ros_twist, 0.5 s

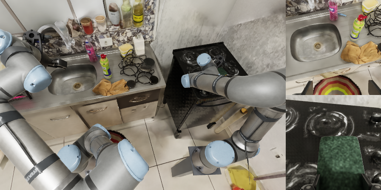R 571 -547 168, 24 -62 -75, -93 -37 1, 65. L 369 415 490, 48 1 -88, -1 -100 -2, 87. Camera -128 30 1039, 52 -3 -85, -3 -100 2

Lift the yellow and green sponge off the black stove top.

right_twist: {linear: {x: 0.000, y: 0.001, z: 0.002}, angular: {x: 0.00, y: -0.01, z: 0.02}}
right_gripper: {position: 0.024}
left_twist: {linear: {x: 0.000, y: 0.000, z: 0.000}, angular: {x: 0.00, y: 0.00, z: 0.00}}
left_gripper: {position: 0.087}
